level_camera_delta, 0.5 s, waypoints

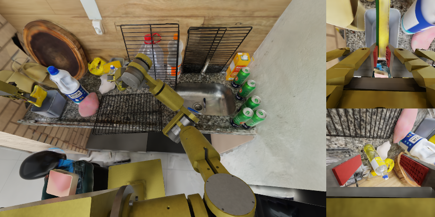R -268 578 484, -55 74 38, -83 -47 -29, 81. L -745 591 375, 0 98 20, 100 0 2, 14. Base. Camera 916, -2 88 47, 100 2 0

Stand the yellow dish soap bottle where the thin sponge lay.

R488535540555479466502 L500501500500500500496 B500500500
